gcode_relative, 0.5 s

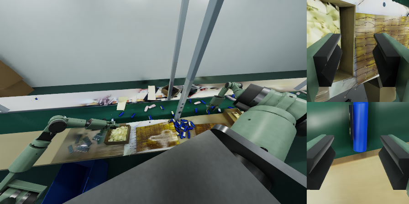R 419 -872 47, 0 0 -100, -53 -85 0, 45. L 539 118 179, 5 -67 -75, -22 -73 64, 32. Base. Head -24 45. Camera 101 -23 811, 65 -28 -71, -40 -92 0

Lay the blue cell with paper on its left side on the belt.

T1 G91 G1 X-6.2 Y-1.3 Z-31.5 A-0.5 B-0.1 C0.0 S34.1
T2 G91 G1 X0.0 Y0.0 Z0.0 A0.0 B0.0 C0.0 S34.1
